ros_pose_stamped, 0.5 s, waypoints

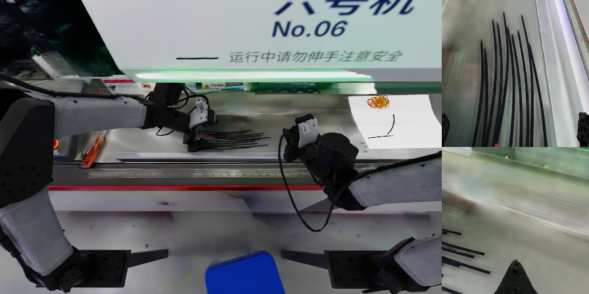R 368 -188 61, 87 33 -36, 38 -92 5, 0. L 368 39 52, 0 -82 -57, -100 1 -2, 94. Camera 55 12 560, 46 1 -89, 0 -100 -1
right_pose: {position: {x: 0.3678, y: -0.1876, z: 0.0612}, orientation: {x: -0.805, y: -0.173, z: -0.560, w: 0.087}}
right_gripper: {position: 0.0000}
left_pose: {position: {x: 0.3677, y: 0.0391, z: 0.0524}, orientation: {x: 0.618, y: -0.633, z: 0.332, w: 0.326}}
left_gripper: {position: 0.0940}

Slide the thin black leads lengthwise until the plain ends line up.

right_pose: {position: {x: 0.4006, y: -0.1793, z: 0.0494}, orientation: {x: -0.805, y: -0.171, z: -0.562, w: 0.086}}
left_pose: {position: {x: 0.3697, y: 0.0288, z: 0.0390}, orientation: {x: 0.620, y: -0.643, z: 0.319, w: 0.318}}
